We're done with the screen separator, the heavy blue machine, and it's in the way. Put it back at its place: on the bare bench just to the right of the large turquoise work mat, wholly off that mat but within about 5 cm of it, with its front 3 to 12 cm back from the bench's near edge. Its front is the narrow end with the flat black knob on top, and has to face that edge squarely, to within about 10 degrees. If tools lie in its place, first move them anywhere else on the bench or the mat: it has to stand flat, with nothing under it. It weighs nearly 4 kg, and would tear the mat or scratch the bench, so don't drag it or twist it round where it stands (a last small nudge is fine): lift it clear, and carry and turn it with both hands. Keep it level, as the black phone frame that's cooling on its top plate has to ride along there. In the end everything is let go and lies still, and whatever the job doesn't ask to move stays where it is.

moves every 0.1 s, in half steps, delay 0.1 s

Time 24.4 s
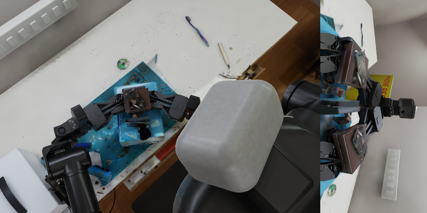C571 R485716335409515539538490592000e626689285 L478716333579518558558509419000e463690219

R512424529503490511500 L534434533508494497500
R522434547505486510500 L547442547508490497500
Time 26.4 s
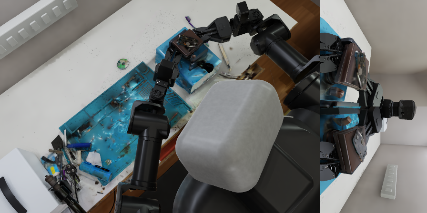C571 R525716390403515480478490597000e618681329 L519717385531518593594509467000e489696238

R493500510502500507500 L524462516514504496500
R490496505503498508500 L521458513514504496500
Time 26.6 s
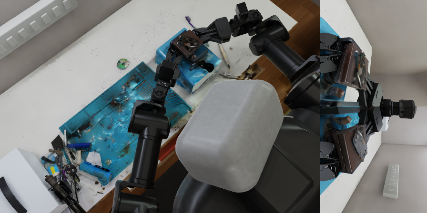C571 R525719391403515480478490597000e616682330 L520719385531518593594509467000e488695240

R489496506503500505500 L519458512514504496500
R492494506 L516460512511504497500e475488516
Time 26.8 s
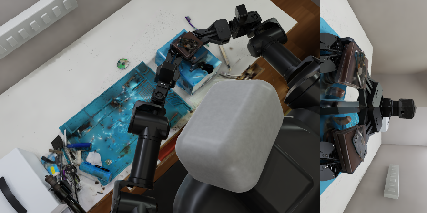C571 R525721391403515480478490597000e613683330 L519722385531518593594509467000e487694240

R496494504502500504500 L516464509510502495500e468486515
R499496501 L513472501508504500500
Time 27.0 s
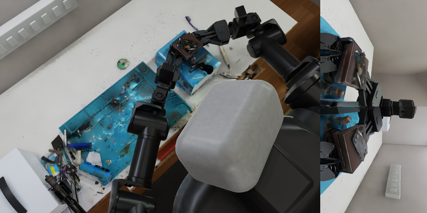C571 R525723391403515480478490597000e613683331 L520723385531518593594508467000e485694241

R503498503501498501500 L508480497506502500500
R510508504 L505492491504502498500
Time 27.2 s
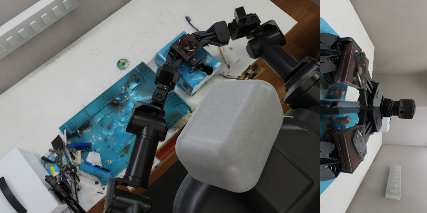C571 R525723391403515479478490597000e612683331 L519724384531518593594509467000e483693241

R516518501500500497500 L504506487501502499500e483498495
R511516499 L504506490e483496498
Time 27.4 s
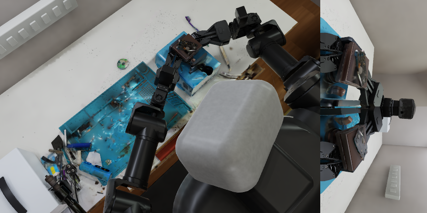C571 R527724392403515480478490597000e611683331 L520724383531517593594508467000e482693240

R504508498 L503506494
R501504499 L501504499
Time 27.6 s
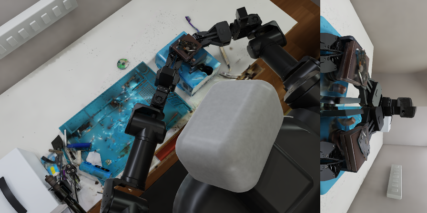C571 R527725392403515480478490597000e611683331 L520724383532517593594509466000e481693240

hold
R500502497
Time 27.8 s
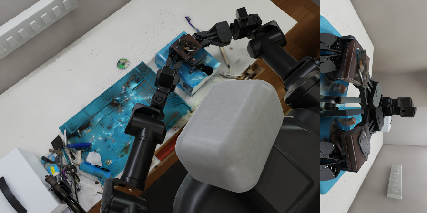C571 R527725392403516480478490597000e611683331 L520725383532517593594509466000e481693240

R500502497
hold
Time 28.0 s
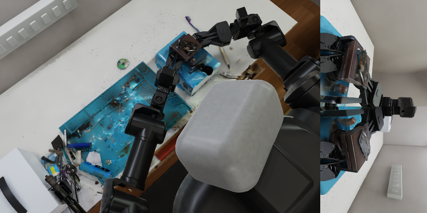C571 R527725392403516479478490597000e611683331 L520725383532517593594509466000e481693240

hold
R513500501 L496500486
R529498504 L491500474
R555494514 L482500449
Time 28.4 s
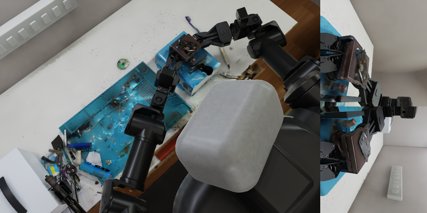C571 R529725391404516479477490597000e611683332 L520724382532517593594509466000e480693238

R572490519 L476494431
R585480525500512494520 L471482418493498502520
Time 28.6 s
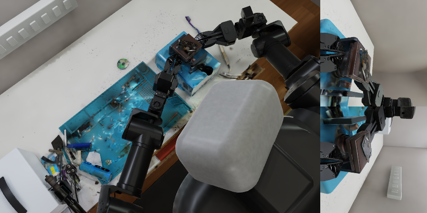C571 R536724392404516478477490597000e614681332 L517724374532517593594509466000e476694231

R589470526501522487520 L470472414486498504520e439490421
R586456515502524483540 L474446424488500505540e440482435
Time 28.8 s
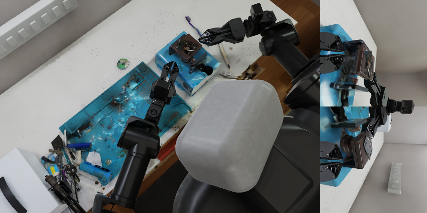C571 R542722396403518484482491598007e620679330 L515723368531521593594508467008e472694226

R574446507502522483537 L476434433489500506537
R542466498502510489527 L487448464495500503527
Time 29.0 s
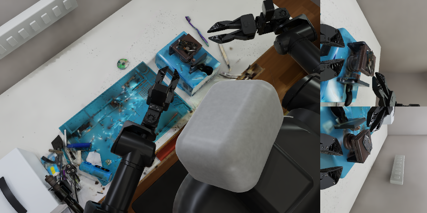C571 R550717398403523493491491599030e631674326 L513718360530527591594508466030e466692220

R517490493501502496513 L494476489500500503513
R503502497
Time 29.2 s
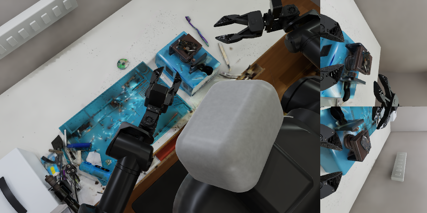C571 R553714397404526496493490599047e637670323 L512713357530528591594508466048e464691217

hold
hold
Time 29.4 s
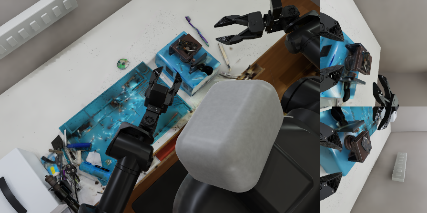C571 R554714397404527496493490599049e638669323 L511713357530528591594509466049e464691217

hold
hold
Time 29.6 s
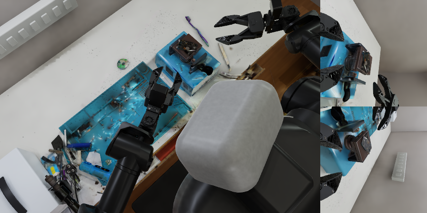C571 R554714397404527496493490599049e638669323 L511713357530528591594509466050e464691217

hold
hold
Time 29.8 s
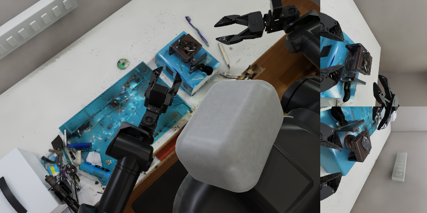C571 R554714397404527496493490599049e638669323 L511713357530528591594509466050e464691217

hold
hold
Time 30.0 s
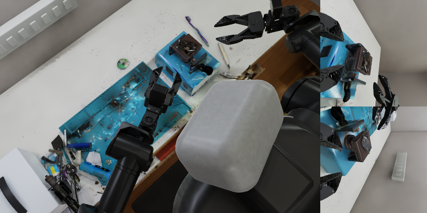C571 R554714397404526496494490599049e638669323 L511713357530528591594509466050e464691217

hold
hold
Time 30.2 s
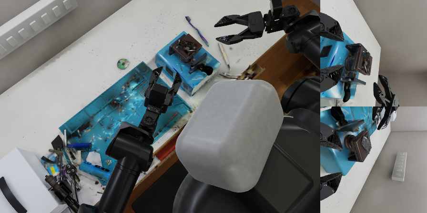C571 R554714397404526496494490599049e638669323 L511713357530528591594509466050e464691217

hold
hold
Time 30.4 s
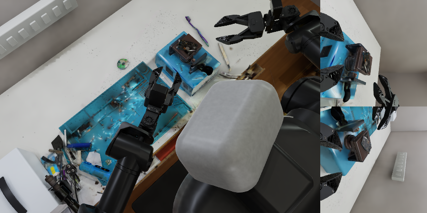C571 R554714397404526496494490599049e638669323 L511713357530528591594509466050e464691217

done
